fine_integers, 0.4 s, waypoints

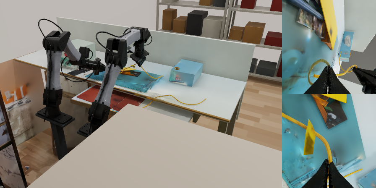R 521 -66 161, 33 21 -92, 91 -34 25, 4. L 473 143 107, 71 -61 -35, 27 -22 94, 2. Camera -669 -777 724, 75 44 -49, 51 -86 0
52102,-6642,16069,24690,17951,6150,351,47261,14298,10655,17860,8308,5611,248

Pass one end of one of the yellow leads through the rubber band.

52102,-6642,16069,24680,17919,6091,0,46790,12542,9691,17866,8340,5484,0
